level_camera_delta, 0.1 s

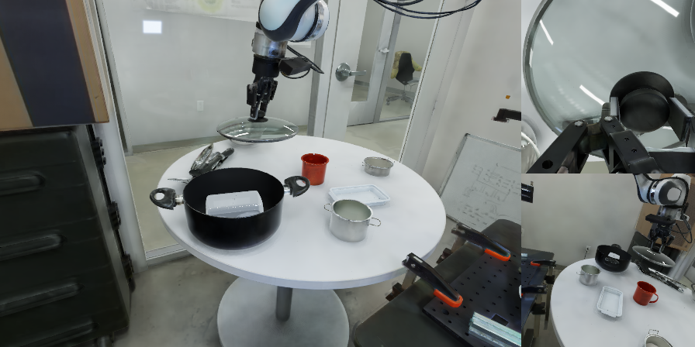R -3 214 819, -14 99 8, -51 -1 -86, 44. Camera 446, 1 45 89, 100 -2 0

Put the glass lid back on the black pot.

R499500456502501500460
